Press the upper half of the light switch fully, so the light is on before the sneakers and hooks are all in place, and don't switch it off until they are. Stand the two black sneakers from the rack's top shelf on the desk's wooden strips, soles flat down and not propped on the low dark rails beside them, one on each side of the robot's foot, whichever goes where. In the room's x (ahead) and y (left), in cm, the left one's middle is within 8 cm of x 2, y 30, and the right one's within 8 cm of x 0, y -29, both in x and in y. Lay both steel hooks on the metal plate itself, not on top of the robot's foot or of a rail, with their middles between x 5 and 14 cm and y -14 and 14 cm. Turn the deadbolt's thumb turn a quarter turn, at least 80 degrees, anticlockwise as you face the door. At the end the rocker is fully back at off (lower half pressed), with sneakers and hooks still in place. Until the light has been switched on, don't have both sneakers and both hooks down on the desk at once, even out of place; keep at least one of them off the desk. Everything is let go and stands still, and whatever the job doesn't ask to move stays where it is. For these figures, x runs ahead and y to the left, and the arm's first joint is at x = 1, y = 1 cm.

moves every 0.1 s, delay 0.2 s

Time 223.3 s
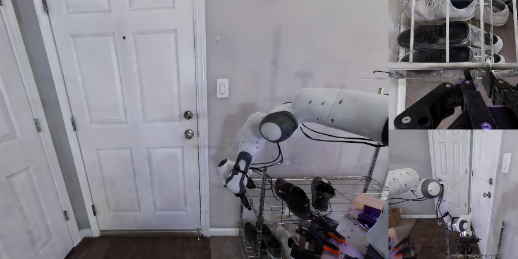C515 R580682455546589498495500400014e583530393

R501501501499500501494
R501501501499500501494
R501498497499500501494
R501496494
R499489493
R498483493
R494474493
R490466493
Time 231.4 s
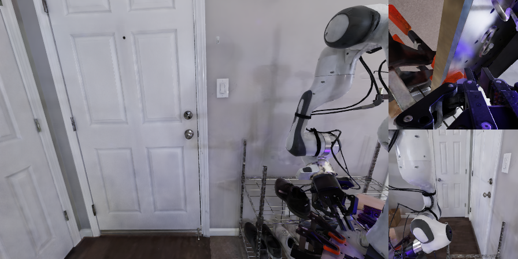C515 R621613353485554417558437449015e630461379

R500455522499500497500
R503462516499500496500
R506473508498500496500
R508481503498499496500
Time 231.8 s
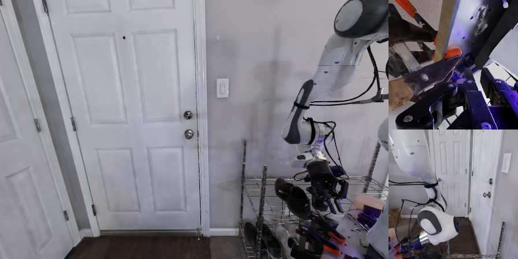C515 R618603361484554417559438448015e630456372

R509486500498499496500
R509488499498499495500
R508489499498499495500
R508489499498499496500
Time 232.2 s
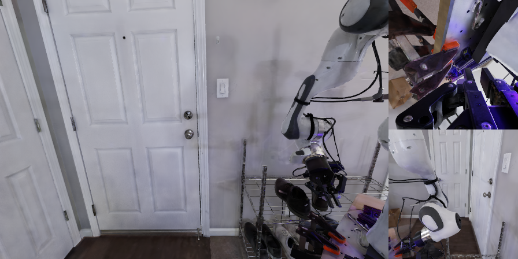C515 R617600362483554417559438448015e631454369

R506490501498500497500
R504492501
R502496501
hold
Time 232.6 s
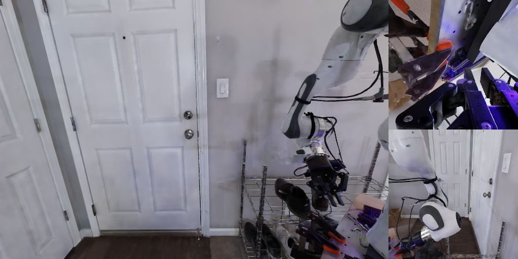C515 R619598362485553416557436449015e631454368

hold
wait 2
R501503506500505498500
R502504513500509495500
R503508528501520491500
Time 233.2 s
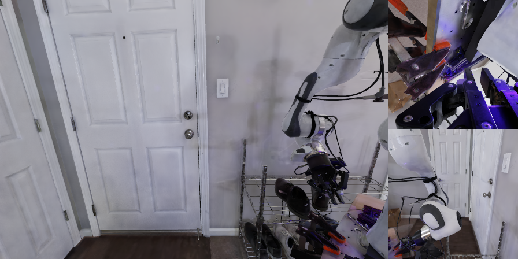C515 R619597362486553416556435449015e631453367

R504511541501528487500
R504514551502536485506
R505518556502539484506
R505521558502541483507
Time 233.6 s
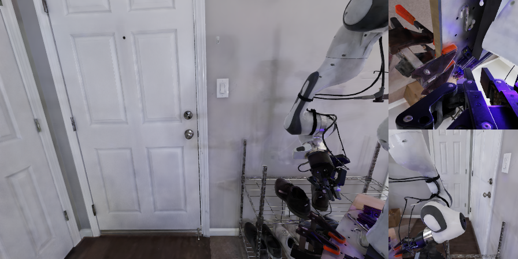C515 R621597369477556420540430440016e633453368

R505523559502541482500
R505524559502541481505
R506524560502541481500
R507524560502542481505
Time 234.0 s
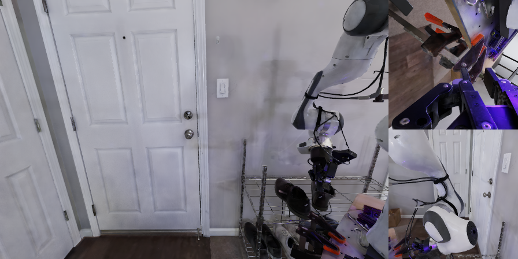C515 R623600385459563434501428430024e637455370

R508524560502542480500
R509524559501542480505
R510524558501541480500
R512526556501541480500
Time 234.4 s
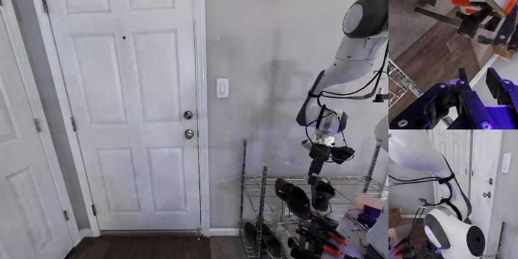C515 R625603400450572452465432435030e638455371

R513529555501541480500
R516535550501541479500
R518541546501541479500
R522551538501540479500
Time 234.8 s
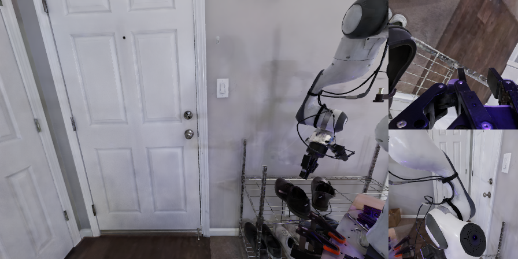C515 R628608419450584478427445460032e637456372

R525560530500539480500
R523564521499533482500
R520565515499528485500
R513557509499518489500
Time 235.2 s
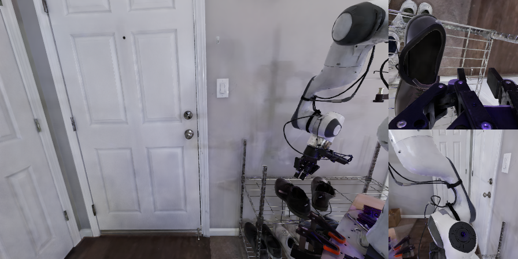C515 R633618431461592498408461492032e634459377

R507548505499511492500
R505535502499505495500
R506524501500502496500
R508516500500501496500
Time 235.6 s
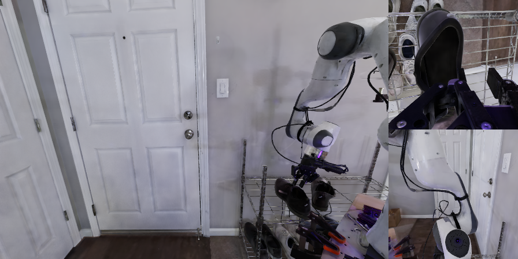C515 R634631434468595503406468510032e632467387

R508512498500501496500
R508511497500501496500
R508512496500501496500
R506511495
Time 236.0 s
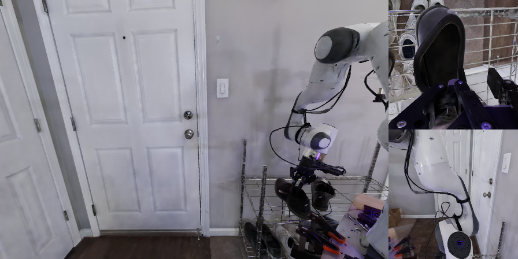C515 R634633435469595503406469511032e632470389

R504509496
R502505499
R502501501
R501499502
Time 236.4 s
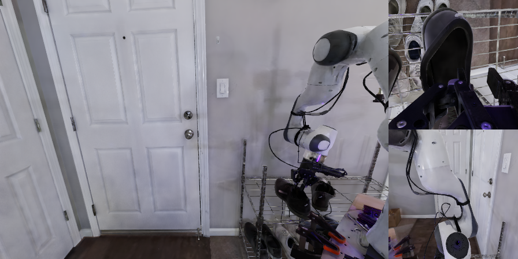C515 R636636434472596503405472512032e632471390

R500498502
R499498500
R499498500
R499498499
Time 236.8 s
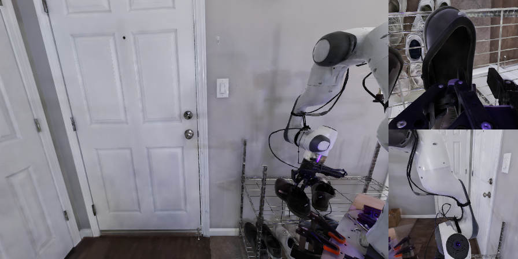C515 R636636434472596503405472512032e632472391

R499498499
R499498499
R499498499
R499498499
R496509501500501501500
R493520503500503501500
R490534504500503500500
R489546506
R490552505
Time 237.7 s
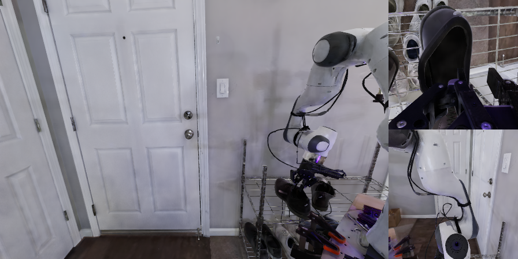C515 R634638435471596504405471513032e632473392

R492553505
R495546505
R498538506
R500528506
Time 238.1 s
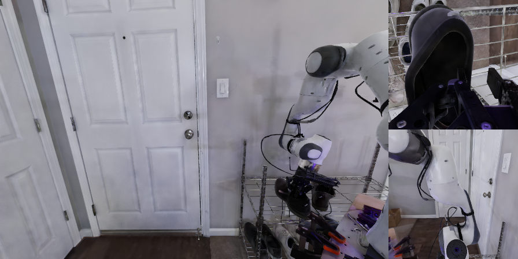C515 R630649435471596504405471514032e631482398

R501521505
R501516504
R501515503
R502512502500501499467
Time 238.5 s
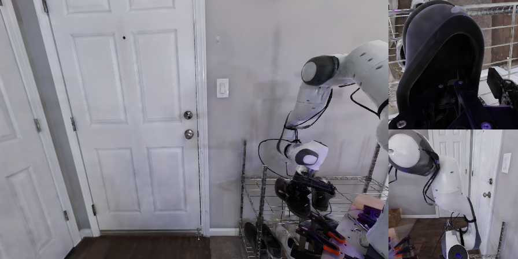C515 R629656436471596504405471515032e631488402

R502510501500501499467
R503508501500501499470
R503507501500500499479
R503507501500500499488
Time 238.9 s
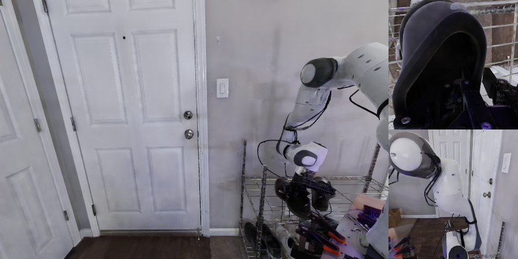C515 R628657436471596504406471515016e631490403

R503507501500500499492
R503507501500500499492
R503507501500500499492
R503507501
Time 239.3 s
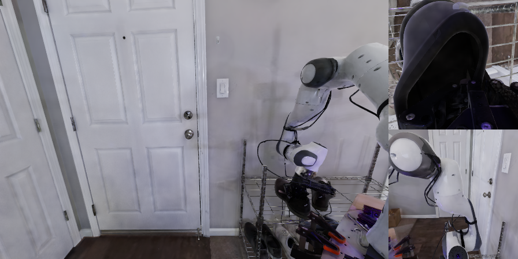C515 R628657436471596504406471515008e632490403

R503507501
R503507501
R503507501
R503497501
R503488501
R503472501
R502456501
R500431502
R498410501
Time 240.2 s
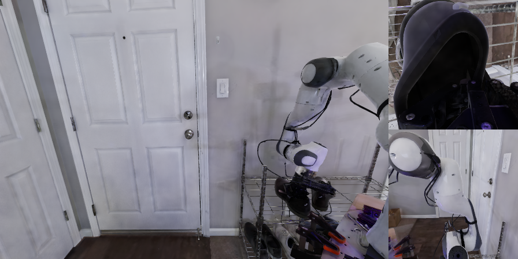C515 R629656437472596505405471515008e632488402

R494399498
R489395493
R487405487498501503492
R487417483497502504492
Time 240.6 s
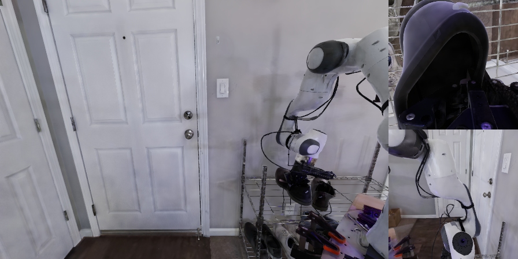C515 R631639442475597506404474514008e630476394

R489436481497502504492
R491451481496502503492
R492467482496501503492
R492478484496501502492
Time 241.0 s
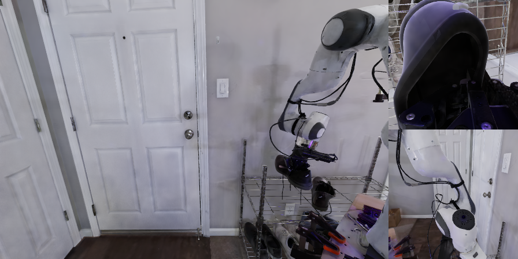C515 R629618443474596507405473513008e629461379

R492484485497501502492
R493487487497501502492
R493487488497501502492
R494486489497501502492
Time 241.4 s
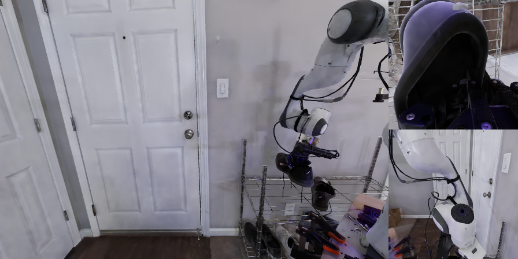C515 R629615442474596506405473514008e629458375

R494487491498501502492
R495489494
R497493497
R499497499
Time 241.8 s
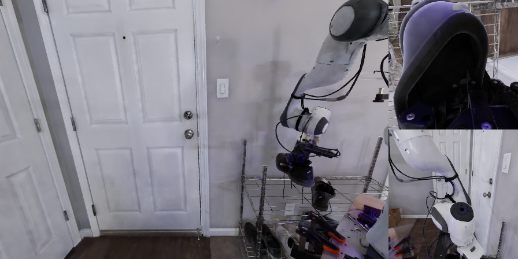C515 R628613439473596504405472515008e629457373

hold
R501502501
R501503502
R501503502
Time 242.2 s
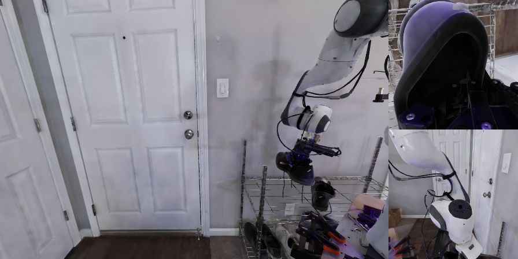C515 R627611438472596504405472515008e629455371

R501503502
R501503502
R501503502
R501503502
R501503502
R501503502
R501502503
R501501503
R500500503
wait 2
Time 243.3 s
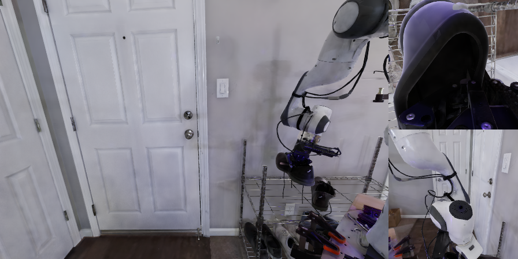C515 R627612438472596504405472515008e629456371

hold
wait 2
R497491496500495500492
R493483493500489500492
R485462487500478501492
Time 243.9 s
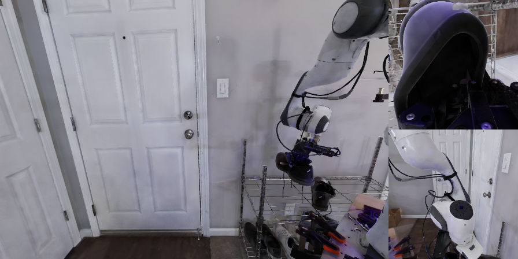C515 R627611439472596504405472515008e629456371

R477442481500469502492
R469423474500461503492
R465411468501456503492
R463408462501453503492
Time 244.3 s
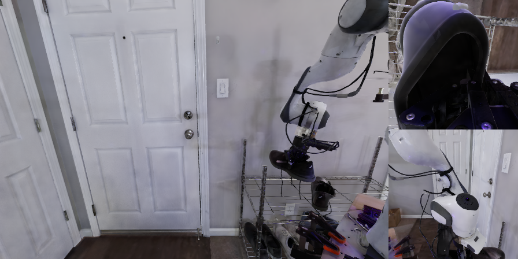C515 R624604437473596496404473491008e630453365

R464410459501452503492
R463420454501450503492
R462429453501449503492
R460444448501448503492
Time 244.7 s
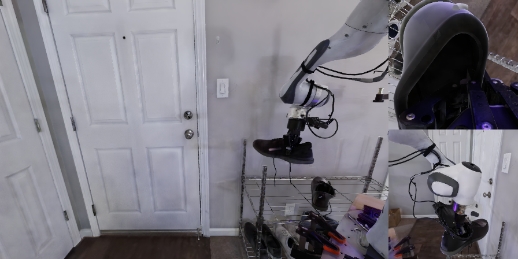C515 R616583430476596484416472454008e634446348

R458455444500447503492
R457470438500446502492
R456480433500446502492
R456492427501446502492
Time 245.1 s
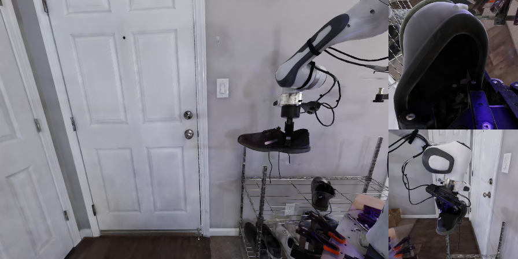C515 R603564415488595472455470416008e638444331

R458499423500447502492
R460506421500447502492
R462511421500447502492
R463516421500446502492
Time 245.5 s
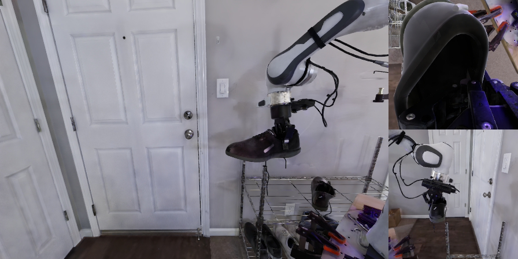C515 R588562395504595469505469405008e640445324

R464520422500446503492
R463525423501446503492
R461529424501447504492
R460531424500447504492
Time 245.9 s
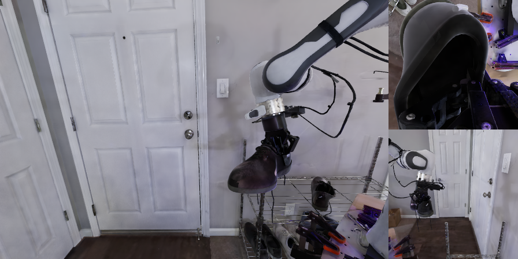C515 R576567372520594474552467421008e641445321

R459533425499447503492
R465536425498447502492
R470539425497447501492
R487541425497447501492
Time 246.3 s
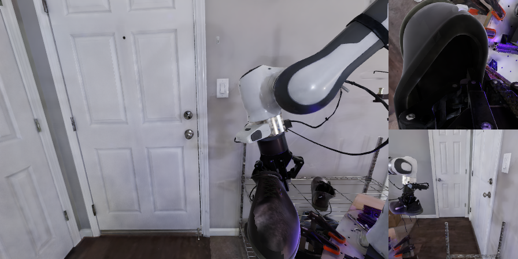C515 R565575349529595489586469458008e639445321

R500543425497448500492
R519543430497452500492
R533543435497455500492
R533544451498464501492
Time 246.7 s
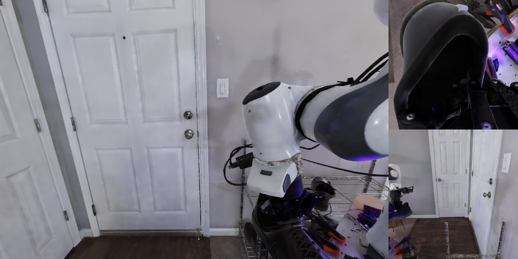C515 R561587327531595504595469506008e630445323

R527545465498473501492
R516540481498483501492
R507535490497492500492
R502524493497497500492
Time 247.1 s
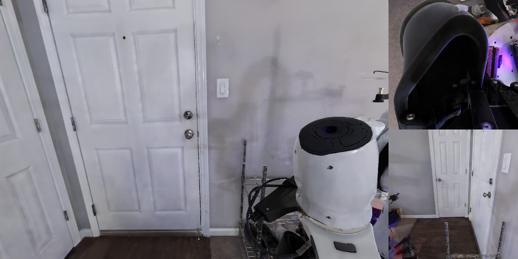C515 R570599312528595515587469539008e625445322

R500514494
R498507495
R497503496
R496501496
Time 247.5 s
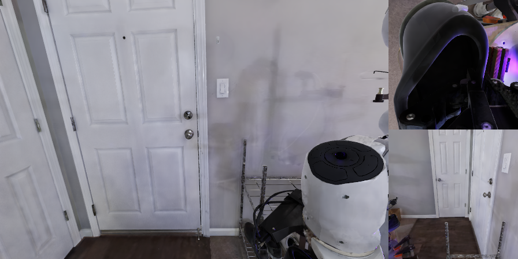C515 R572606311528595515584468544008e617447323

R496501496
R497501497
R499501497
R500501498
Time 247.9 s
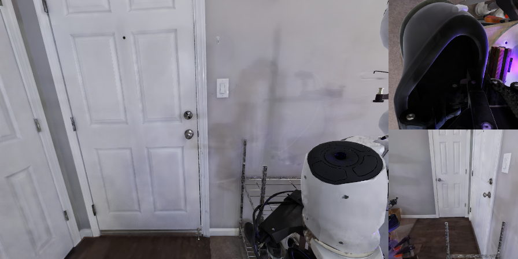C515 R571606310527595514584469544008e616447324

hold
hold
hold
hold
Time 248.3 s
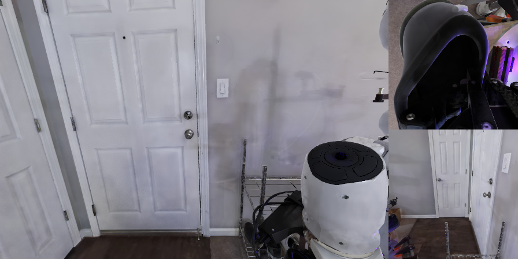C515 R571606310527595514584470544008e616447324

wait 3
R500506500
R500511500
R501516499
R501519499
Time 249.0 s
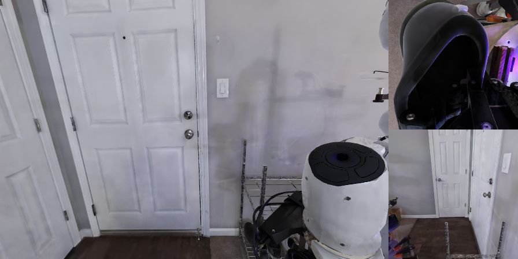C515 R571607310526595514584470544008e615447324

R501515499
R500510499
R499505500499501499517
R498501501500501500517
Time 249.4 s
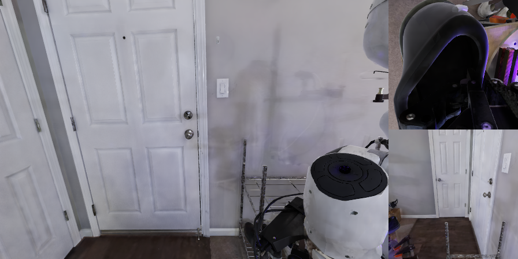C515 R572611310526595514584470545008e610448326

R499500502500500500516
R502501502501500500508
R501491500
R498480498
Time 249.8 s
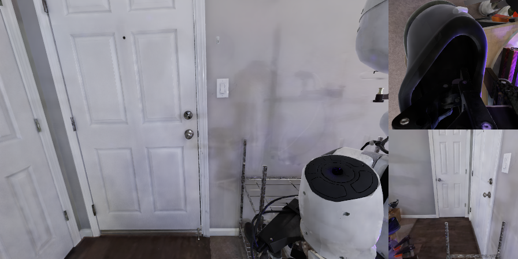C515 R570611309526595513585470544024e608449326

R495464496
R493448495
R491433504501503500500
R491422512501507501500
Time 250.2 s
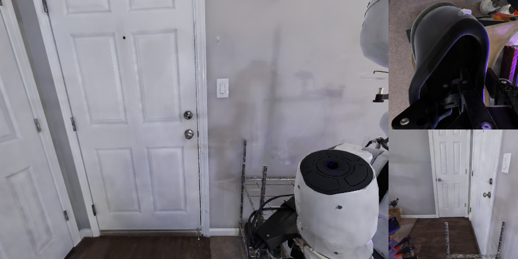C515 R568609308527596512586471542024e610448326

R494433538501521503506
R497447559500534505506
R504464575498543505509
R511475582498549505500
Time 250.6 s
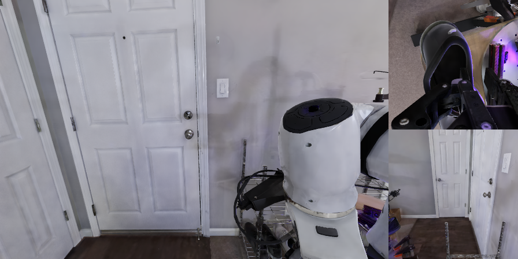C515 R561590313526596510591472530028e629445321

R525485579498552504506
R534489573498553503500
R549495567498554502500
R558498563498554501500
